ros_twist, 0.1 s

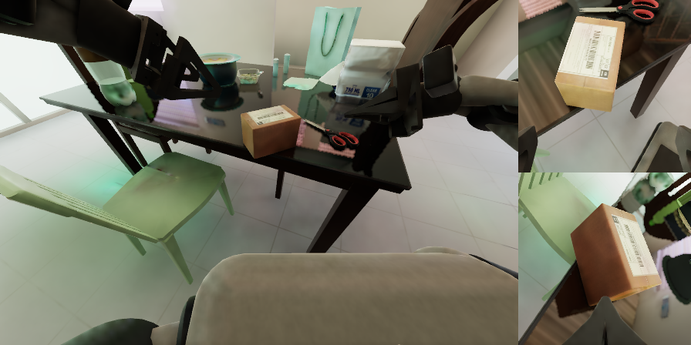R 363 -117 146, 29 89 -36, 74 2 67, 0. L 357 153 205, 46 -66 -60, -82 -57 0, 89. Base. Camera 64 60 292, 70 0 -72, 0 -100 0

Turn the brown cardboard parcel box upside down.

right_twist: {linear: {x: 0.064, y: 0.005, z: -0.034}, angular: {x: -0.03, y: 0.27, z: -0.23}}
right_gripper: {position: 0.000}
left_twist: {linear: {x: 0.040, y: -0.018, z: 0.015}, angular: {x: -0.13, y: -0.27, z: -0.04}}
left_gripper: {position: 0.089}
cmd_vel: {linear: {x: 0.000, y: 0.000}, angular: {z: 0.00}}
